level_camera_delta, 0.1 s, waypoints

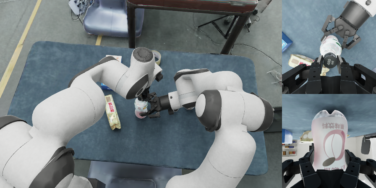R 16 1081 449, -95 29 -13, 13 0 -99, 60. L 12 930 448, -1 100 2, 68 2 -73, 28. Camera 1162, 1 90 44, 100 -1 0

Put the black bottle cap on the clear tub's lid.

R500499500499500500461 L502482500498493499472
